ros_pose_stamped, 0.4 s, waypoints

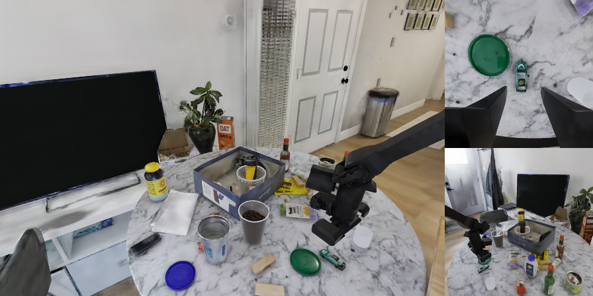R 278 80 90, 4 0 -100, -14 -99 0, 45. Camera 164 602 604, 67 -60 -44, -69 -72 -5
pose: {position: {x: 0.2776, y: 0.0796, z: 0.0905}, orientation: {x: 0.997, y: -0.070, z: 0.022, w: 0.001}}
gripper: {position: 0.0453}

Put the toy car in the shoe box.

pose: {position: {x: 0.2831, y: 0.0799, z: 0.0189}, orientation: {x: 0.998, y: -0.062, z: 0.003, w: 0.003}}
gripper: {position: 0.0454}
